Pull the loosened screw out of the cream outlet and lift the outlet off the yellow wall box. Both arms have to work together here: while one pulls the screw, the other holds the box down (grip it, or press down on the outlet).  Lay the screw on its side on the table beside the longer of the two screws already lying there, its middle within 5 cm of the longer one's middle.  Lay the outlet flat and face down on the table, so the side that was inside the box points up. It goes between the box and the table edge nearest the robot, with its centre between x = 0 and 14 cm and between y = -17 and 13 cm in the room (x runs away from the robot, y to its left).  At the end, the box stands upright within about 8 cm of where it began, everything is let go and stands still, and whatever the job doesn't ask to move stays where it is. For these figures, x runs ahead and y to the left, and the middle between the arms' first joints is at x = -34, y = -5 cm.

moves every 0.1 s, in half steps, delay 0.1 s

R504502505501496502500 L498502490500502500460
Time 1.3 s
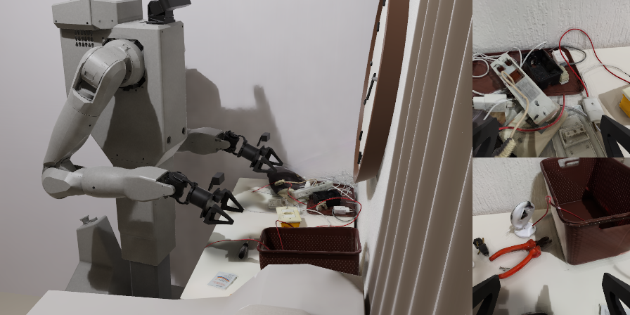C520 R503687624589533469466501406089e355680681 L544691738587537468466499406089e393679788

R512500510501490504500 L499500479501504502460
R524502519502478510500 L495504453503510503460
R534502524500470513500 L493508434504516505473
R528492513498482507500 L498502454503512501489
R525496510498484507500 L502502459503510501500
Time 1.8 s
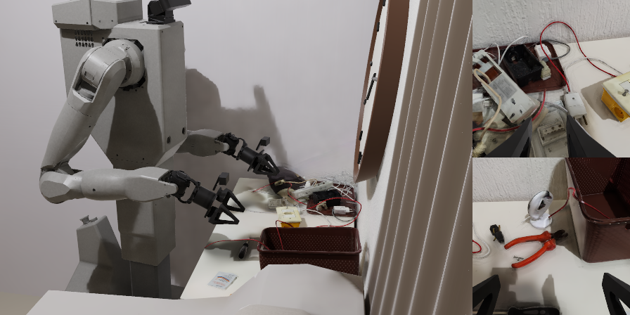C520 R507688627590541483481499402089e356681672 L541693727583541461458498409027e395680788

R527502522503478509500 L500508447505512502500
R527502522502476510500 L496510431503514503500
R531496514499478509500 L502506431501514502500
R532498518500476511500 L505508432503514501500
R530500519500476511500 L504510437503514501500
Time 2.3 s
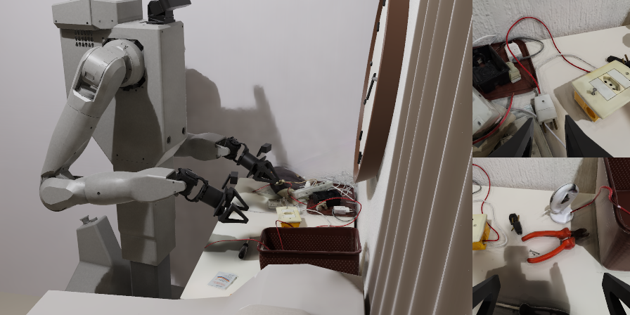C520 R512690634586551501501502400089e361682658 L540697713577544455450500414027e401683786

R532500518500474511500 L503508433501514502500
R534502522500472513500 L507512433503512501500
R529500515502478510500 L506506447502510499500
R533496514500476511500e547488413 L513510461500508500500
R537502525500468513500e558482396 L522518466
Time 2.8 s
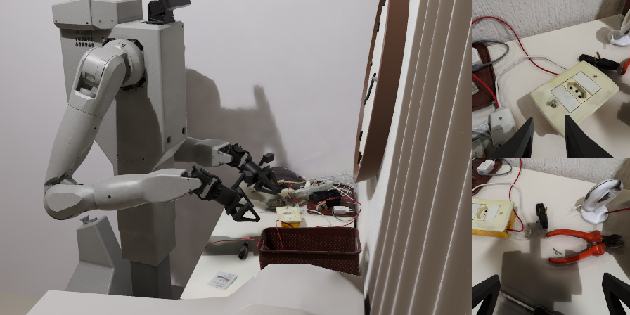C520 R518692640578559520521505402089e371681639 L541700698572546448441499419027e409686783

R541506530499460515500 L521520475
R548498514495464510500 L517508481
R548496514496464508500 L508498493
R543500525496462508500 L505496496
R543502525496462506500e587460417 L504496499
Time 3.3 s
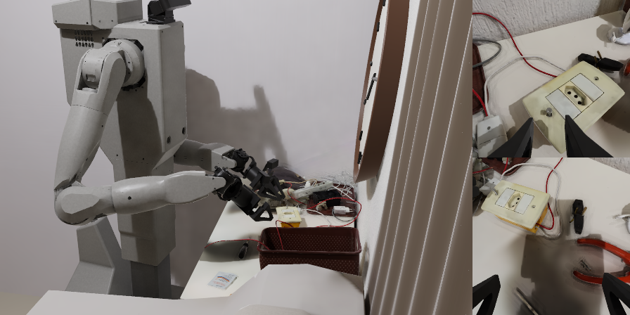C520 R526696650558568545552511416089e387675618 L543704695571547448441500419027e412687780

R547502523497460503500e592458426 L501496497
R549500523497458503500e595458435 L502494499
R551502524496456501500e602460448 L502494499e507500508
R550502533496452500500e605464461 L502494499
R552504532494450496500e607466473 L501496497
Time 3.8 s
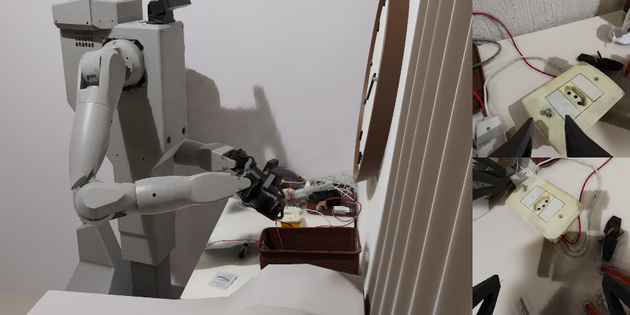C520 R532700658538570560575514436089e405668607 L543704695571547447441500419027e412687781

R553504534495450493500e607470484
R554502536497450491500e605474496
R552502538497452491500e601478508
R550500537496456489500e595482516
R547498536498460488500
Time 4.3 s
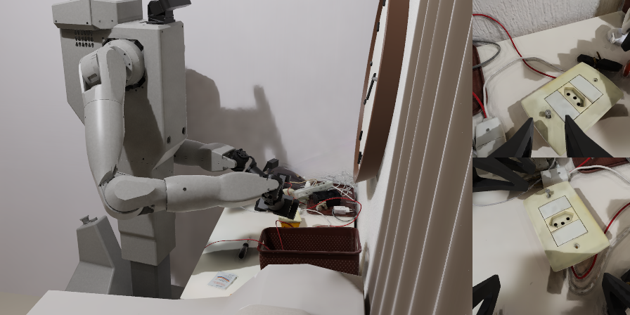C520 R541704667516571569595509469089e424664605 L544704695571546447441500419027e413687781

R539498530499466492500
R530500523498478494500
R525496521498482494500
R519498517500480494500
R518502515499482496500
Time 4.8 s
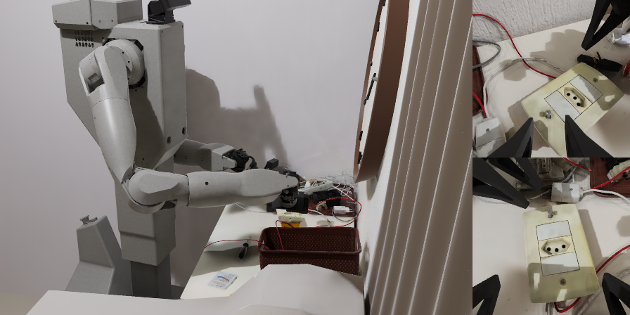C520 R546705673504570571600504491089e438661610 L544704695571546447441500419027e413687781

R518498515499486496500
R516494515499486496500
R514498514499486496500
R515500512499486496500
R513498512499488496500
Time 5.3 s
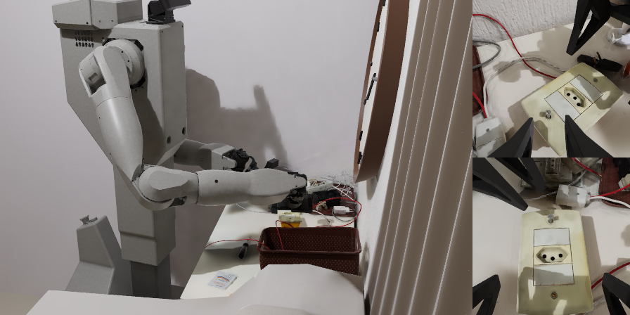C520 R548707676497570571600502503089e444660613 L544704695571546447441500419027e413687781

R511494507499494496500
R508494504
R504496500
R503496501
R504496500
R504496500
R502496499
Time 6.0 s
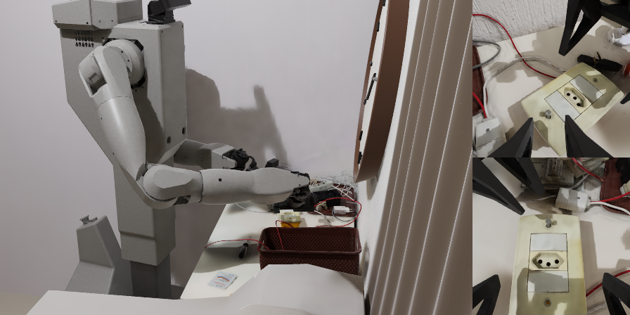C520 R549706677496571571600501505089e446660614 L544704695571546447441500419027e413687781

hold
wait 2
R499506503 L512504493
R498514505 L524506485
R495524508501502502500 L528514483
R493530511 L520518486
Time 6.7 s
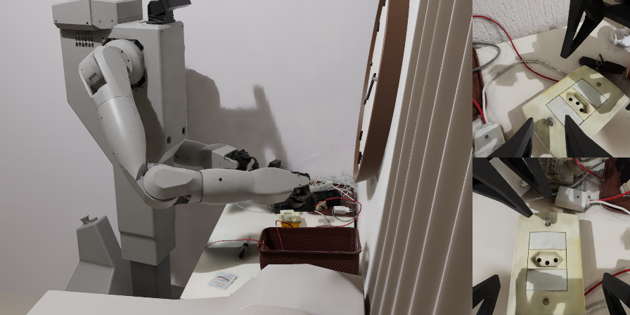C520 R550707677496571570600500505089e446660614 L547705693572546448441500419027e415687780

R491530512 L513520489
R493520509 L505514492
R498514505 L502512495
R501514504 L503508497
R499518503 L503508497
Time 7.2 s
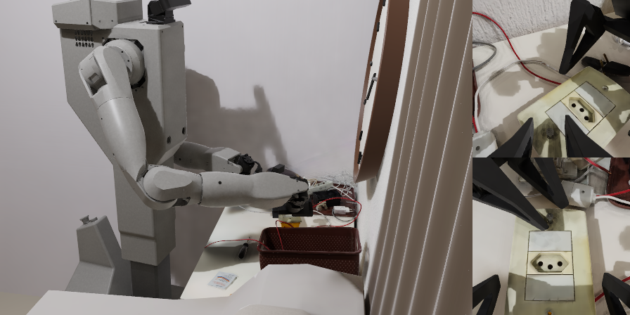C520 R549712678496571571600501505089e445662616 L549709692571546447441500419027e418688778

R500514504 L501508497
R499514503 L501504497
R499516503
R497512503500500500472 L499500498500500500473
R497506503500500500472 L500500500500500500473
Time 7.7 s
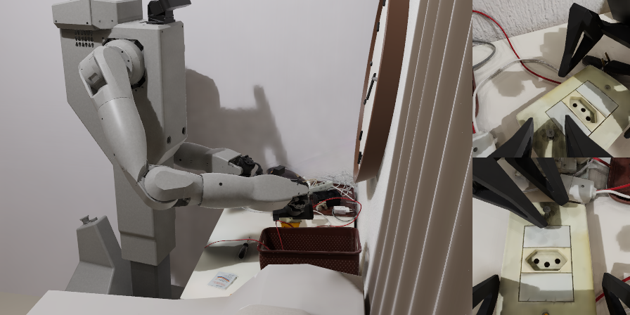C520 R549715678496571570600501505077e446662616 L549709691571546447441500419013e418688778

R499502503500500500485 L500502500500500500487
R499504503500502500485 L500502500500500500495
R499502503500500500484 L500502500500500500495
R499504503 L500500500500500500495
R498504501
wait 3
R499504503 L500498500
R499506503 L500494500
R499506503 L500486500
R499504503 L500478500
R498504501 L499466498
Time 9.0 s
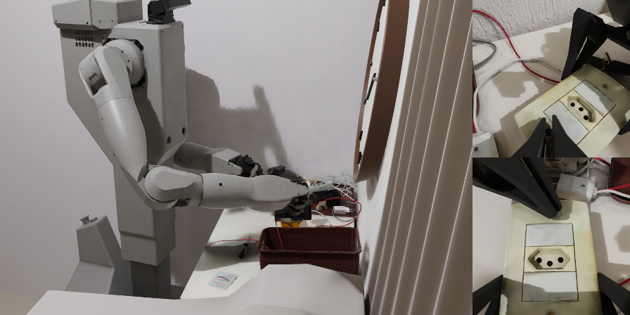C520 R549715679496571571600500505078e446662617 L549709692571548449441500419006e418688778

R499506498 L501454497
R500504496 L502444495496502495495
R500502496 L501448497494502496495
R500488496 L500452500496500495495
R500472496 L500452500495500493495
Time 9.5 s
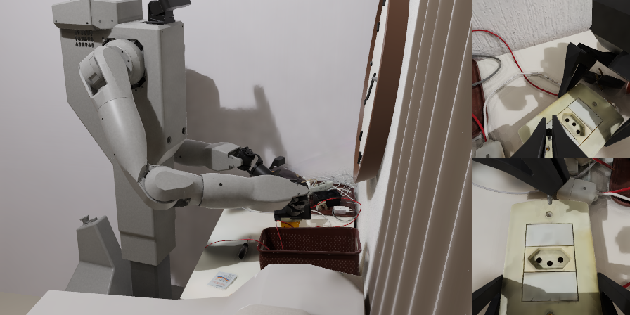C520 R549715680496571571600500505078e445662617 L549698691572544447441500420006e418688778

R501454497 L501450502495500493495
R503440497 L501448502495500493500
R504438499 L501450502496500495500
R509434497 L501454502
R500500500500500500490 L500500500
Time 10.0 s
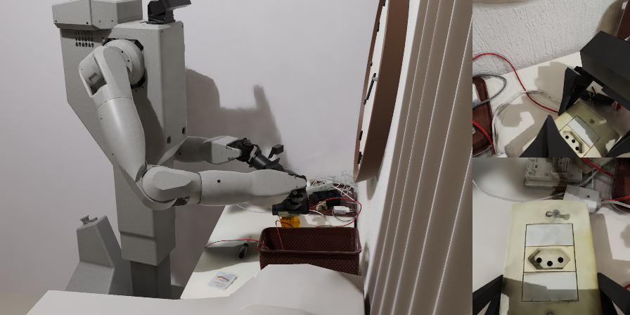C520 R547707680495572569600501505078e444661615 L549687691574539445441500420000e419688777

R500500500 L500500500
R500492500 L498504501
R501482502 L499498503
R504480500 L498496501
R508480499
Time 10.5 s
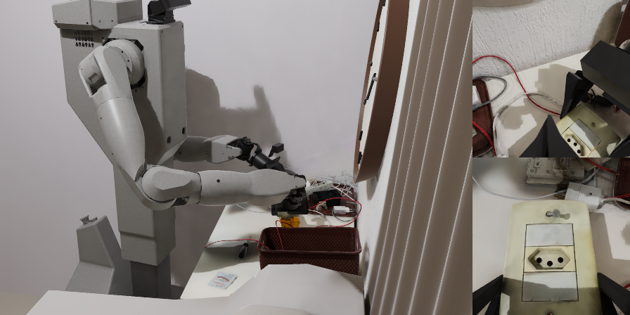C520 R546710680494572569600503505078e444661614 L550687691574539445441500420000e419688777

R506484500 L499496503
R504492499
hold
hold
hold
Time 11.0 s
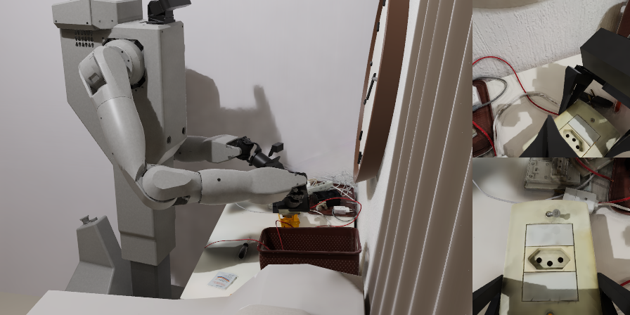C520 R547708680495572569600502505078e445661614 L549687691574539445441500420000e418688778

R501502497 L495508504503500503527
R503504497502500499490 L490518508503500503527
R504512499504502499490 L482532515504502505521
R506518498 L477542519505502507500
R503520501 L479542518504502505500
R500520504 L485536512503502503500
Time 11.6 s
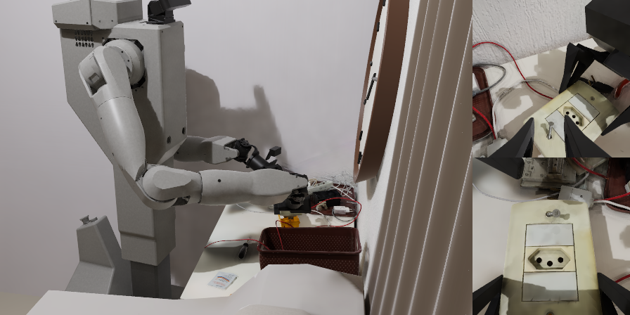C520 R548709678496571570600501504078e445661614 L545693694572544446440500420026e416687780

R498520505 L489528506503502503500
R500518504 L495526504
R499516503 L497522503503500503500
R499516503 L497520503
R499518503 L500516500
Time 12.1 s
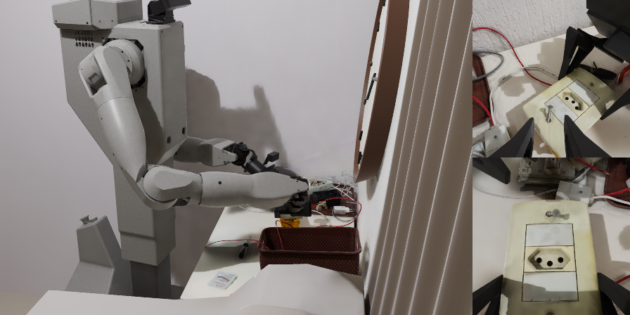C520 R549712679496571571600501504078e445662616 L544698695571546446440500420026e414687782

R497520503 L505516496
R497516503 L506512493
R497514503 L503506497
R499512503
R499508503
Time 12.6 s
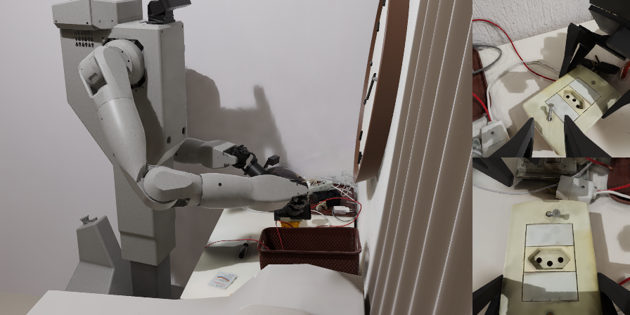C520 R549714679496570571600501504078e445662616 L544701695570547447440500420026e414687782

R499506503
R499506503
R497504503
R499504503
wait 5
L506506493
L513510489
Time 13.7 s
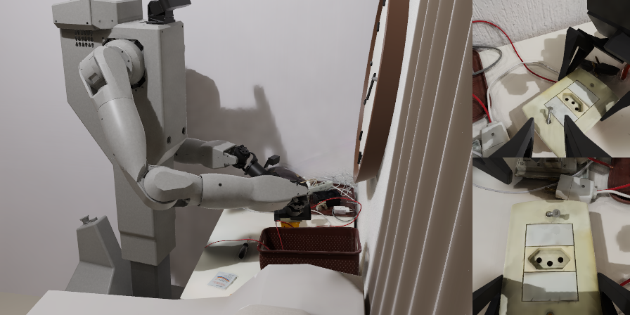C520 R549715679496570571600501504078e445662617 L545701695570547447440500420026e415687781

L520516484
L520516480
L518516480
L513510484
L507510491
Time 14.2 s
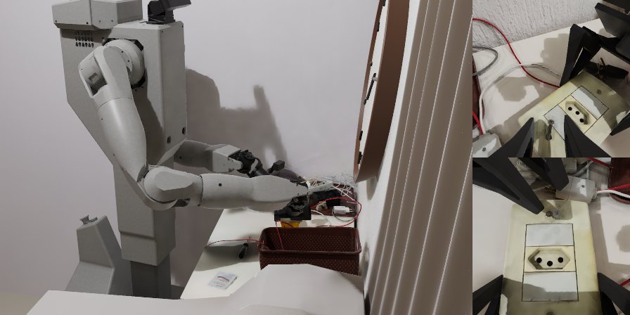C520 R549715679496570571600501504078e445662617 L549705692570547447440500420026e419688779

L504512494
L502516495
L500516494
L500512494
L500510496
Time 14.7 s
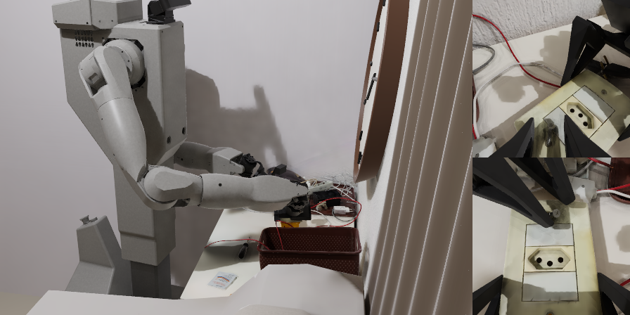C520 R549715679496570571600501504078e445662617 L550709691570547447440500420026e420688778

L501506497500500500474
L499502498500500500474
L499500498500500500488
L499500498500500500495
L499500498500500500495
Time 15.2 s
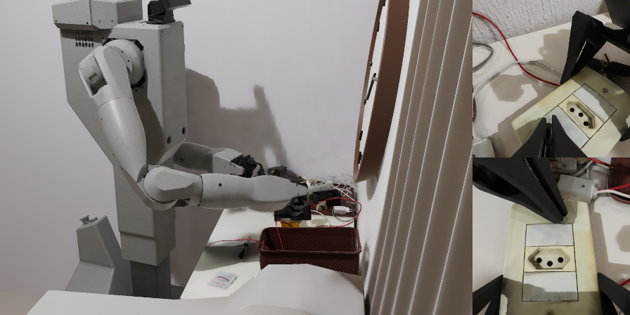C520 R549715679496570571600501504078e445662617 L550709690571547447440500420005e420688778

L499500498500500500496
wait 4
R500502500 L501498497
R498504501 L503494497
L503486497
L502478495
L501468497
L502456499
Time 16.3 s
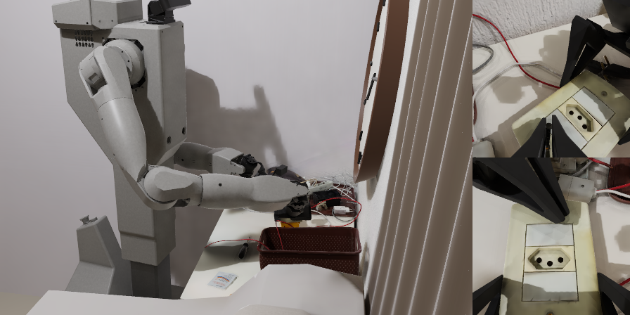C520 R549715679497570571600501504078e445662617 L551707690570547447440500420005e421688777

R498502501 L503452501497500497495
L501452504496500495495
R498486501 L500454506495500493495
R498470501 L498454507495500493496
R500454500 L498452507496500495495
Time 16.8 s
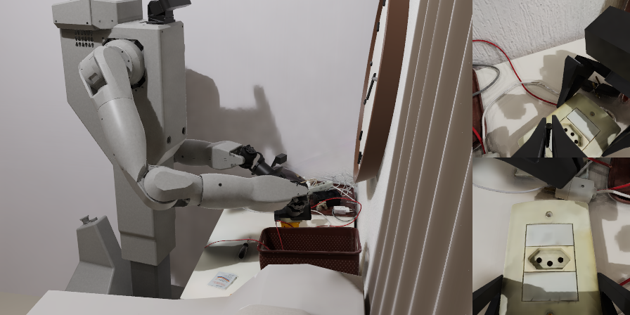C520 R548715679496571570600501504078e445662616 L551695689572542445440500420005e421688777

R506440498 L498450507496500495496
R508440497 L501454508
R511436494 L501460508497500499496
R511448494 L501470508
R507460495 L502476506
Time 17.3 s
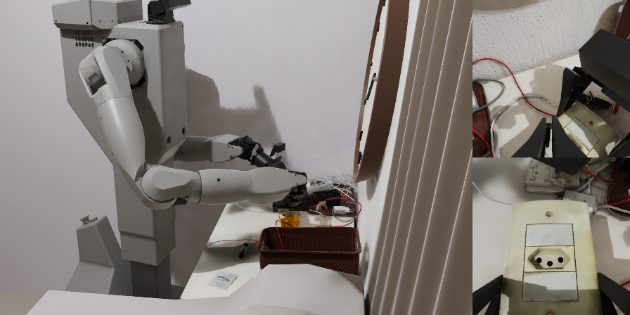C520 R547705680495571570600502505078e445661614 L550685690573539444439500421005e421688777

R506474498 L502486506
R506480500 L501492504
R508482497 L501496504
R508482497 L501498504
R508482497 L501498504
R508482497 L502498506
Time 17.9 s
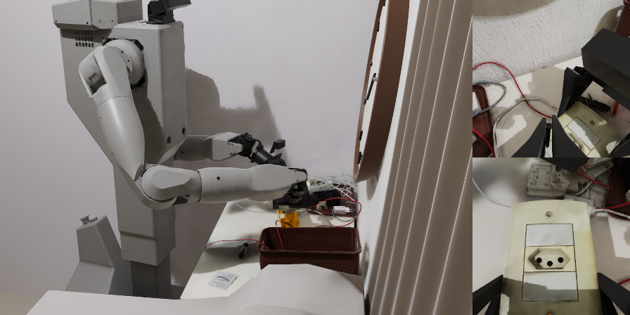C520 R547704680495571570600502505078e445660613 L550684690573539444439500421005e421689777

R506486498 L501498504
R504492499
hold
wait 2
R487500494502502499490
R474500488504506500490
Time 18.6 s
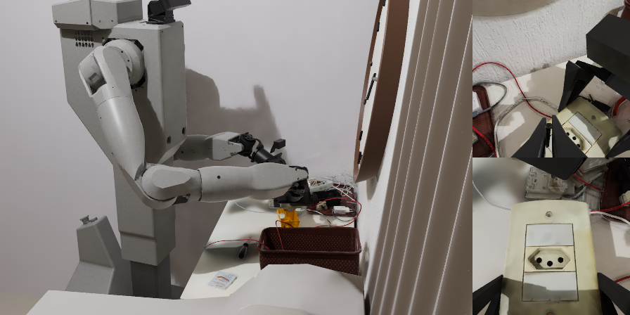C520 R547701679496571571600501505078e442660611 L551683690573539444439500420005e421689777

R454500472508512504490
R433512463507514508490
R431514463507514506490
R434512465507514506490
R430506466508514505490
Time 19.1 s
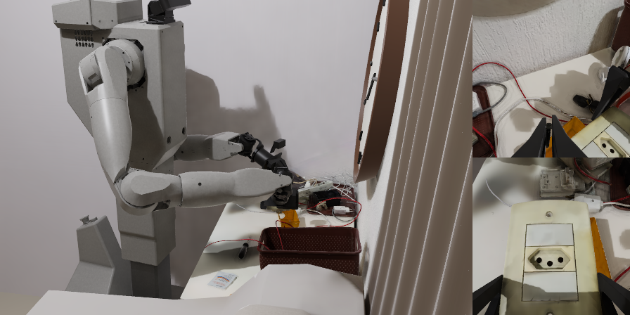C520 R535701672502565576600505493078e428661605 L551683690573539444439500420005e421689777

R428506467509514507490
R451508476506510504490
R452510473506510504490 L499500492501502497495
R442502475512514504490 L498502484504504499496
R431492470517516505490 L499502479506506498495
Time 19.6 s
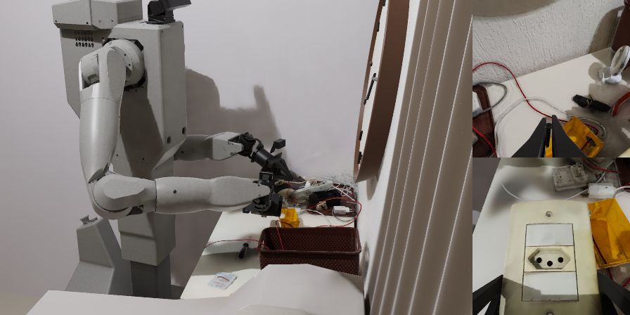C520 R523698666510558581598508483078e411661599 L550683689573539444439501421005e423689777

R447512472507510506490 L501500485
R448510474510510505490 L498506467509510497495
R448490474519516499490 L493510441516516496496
R444488476521514499490 L494506436514518497495
R441504468516514503490 L502502442513516495495
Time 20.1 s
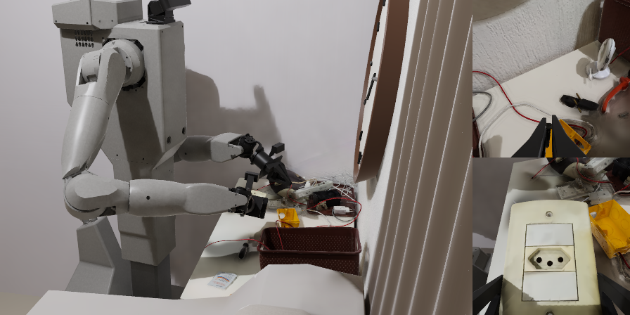C520 R511695658519547586595513472078e394659595 L548684678567543439430508429005e430689778

R447498472520514501490 L501508438517518494495
R449490478522514501490e429492503 L497512433519520495495
R451492477522514501490e430492507 L499514432519520495496
R452490479523514500490 L502520435521520494495
R456494484521512499490 L503520444519518495495
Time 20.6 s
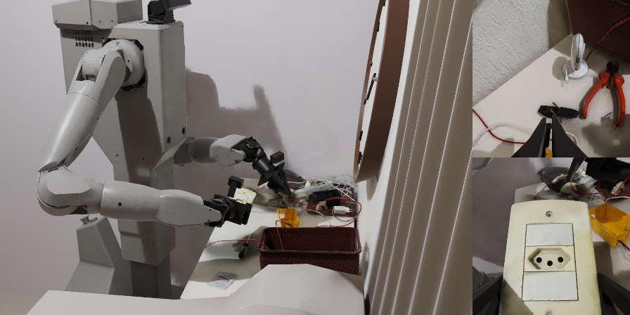C520 R501691651531529590591519462078e377655595 L546688661557551436420521444005e445689776

R459492481521514499490 L503524445519518495496
R458486479525514497490 L505530443522520496496
R464488483520512497490 L504528452520516497496
R462494484521512499490 L509528454519516495496e552488473
R461484480525514497490 L507536449524518495495e556486467
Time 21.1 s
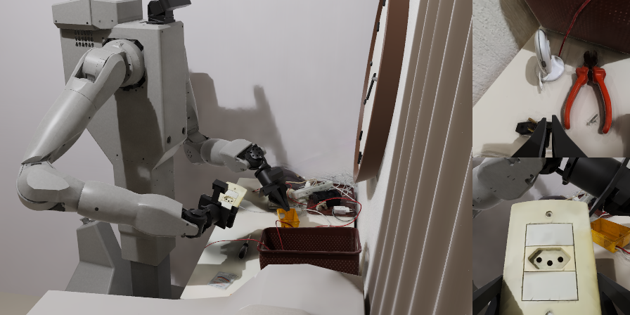C520 R493686645543511590586524456078e364652596 L545695649549560437413531463005e461686772

R466486483520512497490 L501538455521516499496
R464494488519510499490 L499530451516516498496
R464488483521512499490 L505536451519516495496
R470486483518512498490 L506538457520514497496
R474498493513508500490 L505540473512510498496
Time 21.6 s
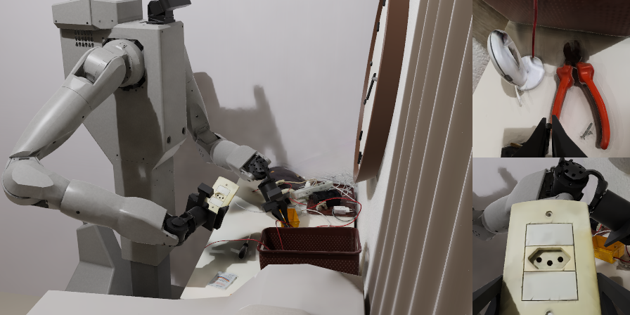C520 R486681639553494584582530450078e355650599 L543707637540572442409537483005e471683766

R482498498508504499490 L505542483508506497496e494500477
R487496499508504497490 L501548491506504498495e482506479
R495494498e491506512 L490548495
R496500501 L490534497
R496504506 L496526501
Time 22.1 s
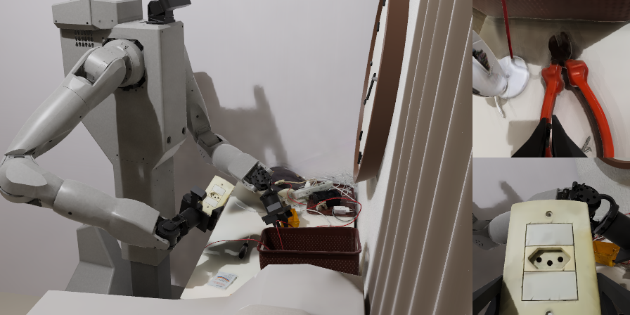C520 R484680638556489582580531450078e351649600 L544716635539573444409539487005e472683762

R497504503 L498522501
R497504503 L497520499e479506489
L497516499e478506487
L492516496
L492518496
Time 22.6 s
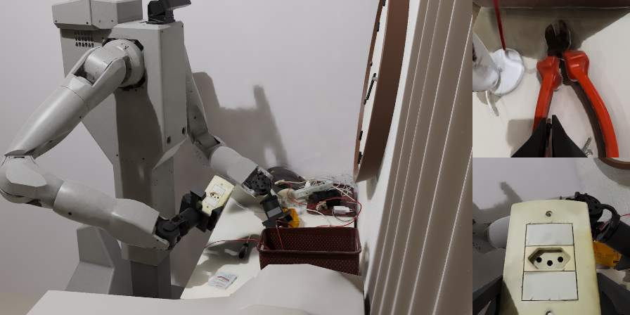C520 R484680638556489582580532450078e351649601 L544719635539573444409539487005e469684761

L496518500
L496512501
L497506499e489502493
Le491502493
L497504497
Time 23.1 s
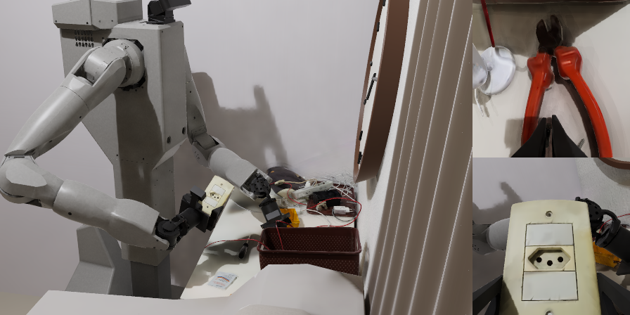C520 R484680638556489582580532450078e351649601 L544721636539573444409539487005e467684760

L497504497
L497504499
hold
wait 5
L500502500500500500514
L500500500500500500513
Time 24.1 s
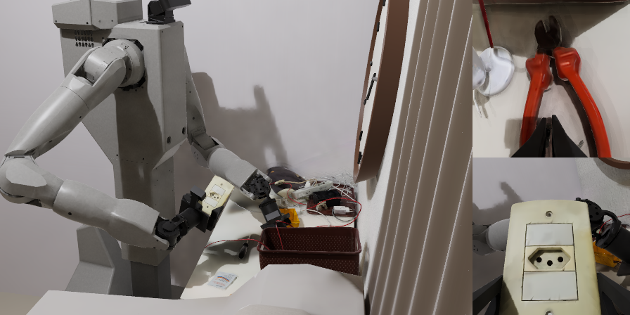C520 R484680638556489582580532450078e351650601 L543722635539573444409539487007e467684760

L500500500500500500511
hold
hold
hold
L502484499
L501468497497502503500
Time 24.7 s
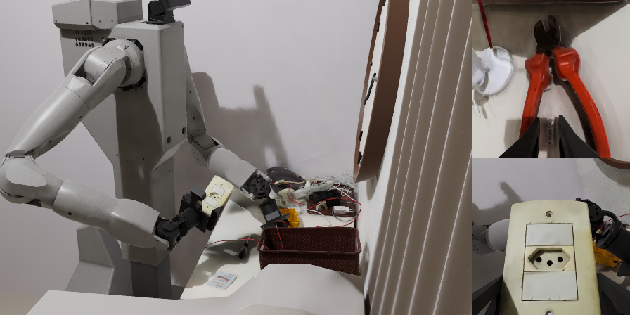C520 R484680638556489582580532450078e351650601 L543722635538573444409538488017e467684760

L503444501494500507500
L508424504489500506500
L514422508489498504500e498500501
L504436528484496510540e477508513
L492450548483494517540
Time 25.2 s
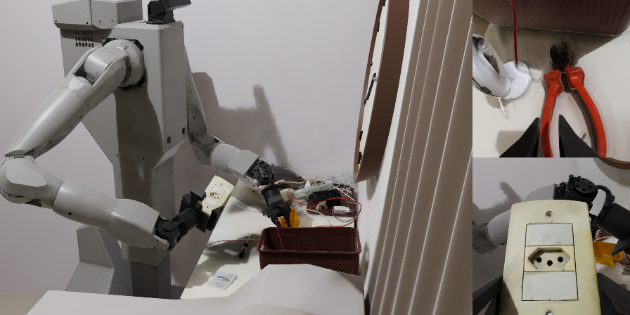C520 R484680638556489582580532450078e351650601 L545705637535570437407532483031e466684762

L474464550482496520540
L482472560483492519540
L485470565482490520528e442516528
L485470557483492517512e441514519
L478474557483494517500
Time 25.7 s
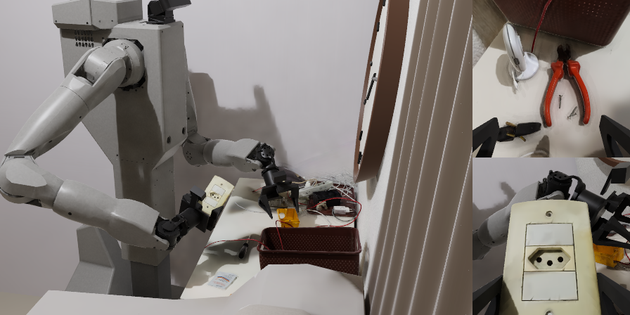C520 R484680638556489582580532450078e351650601 L542696652528564429404512473089e456687769

L472468553480496520500
L479468553482494520500
L488470560485490516500
L482468560482492520500e441506507
L479470554482494520500e443504502
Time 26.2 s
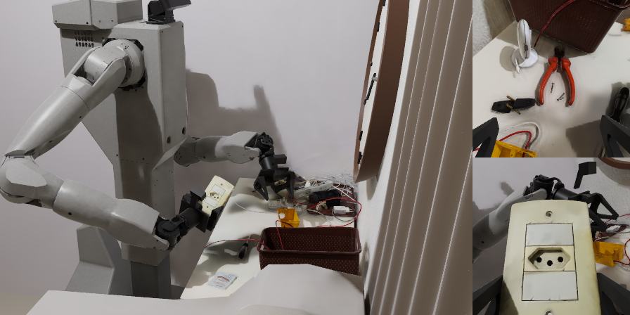C520 R484680638556489582580532450078e351650601 L537687666521555419405491469089e444689774

R502498506502500499490 L477470549479494518500
R505494509506502498490 L471462549475498520500
R505494507 L481470541480498516500
R511488519512506498490 L482474538480500514500
R519482529519508495490 L473466536470506517500
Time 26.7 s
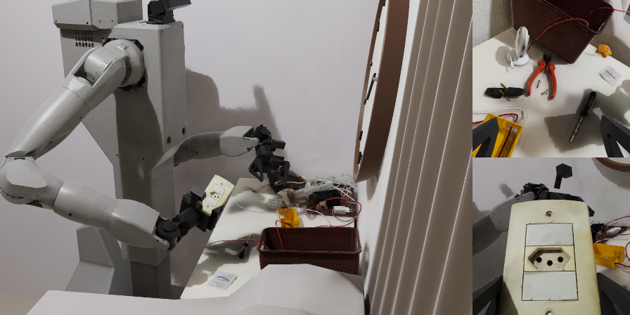C520 R484680640557486581580532449078e351653605 L533680678516542411409470470089e432689775

R529472549529512492490 L470462534464508518500
R534466558534514488490 L473470531468508516500
R537462559536516487490 L471470519467512514500
R538464556536516487490 L471472515466514512500
R526474535523512492490e511546564 L486486509479508508500
